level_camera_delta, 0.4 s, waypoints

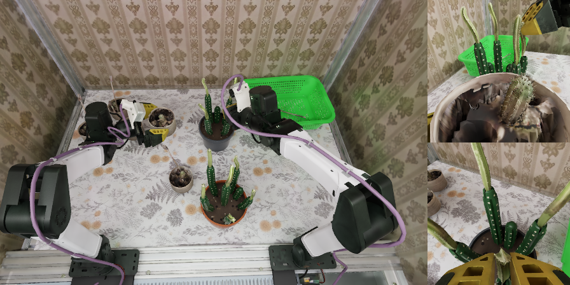R 61 598 508, -50 49 71, 84 6 54, 10. L -159 616 472, 91 10 39, 39 1 -92, 84. Camera 840, 1 84 54, 100 -2 0

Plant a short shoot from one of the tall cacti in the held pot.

R491454489499496498496 L500500500500500500489
